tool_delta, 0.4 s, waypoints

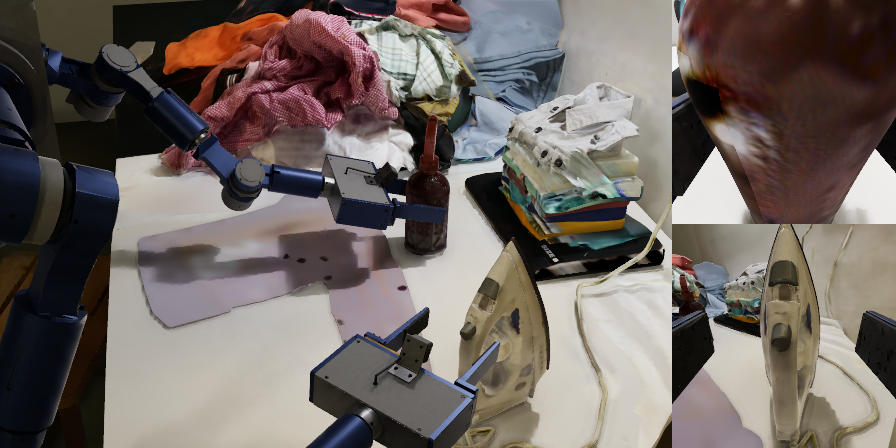R 135 665 861, 61 0 79, 79 6 -61, 86. L 152 759 1344, 95 27 17, 17 1 -99, 70. Camera 842, 0 51 86, 100 0 0

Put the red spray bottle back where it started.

R500500500500500500501 L549493470500501500489
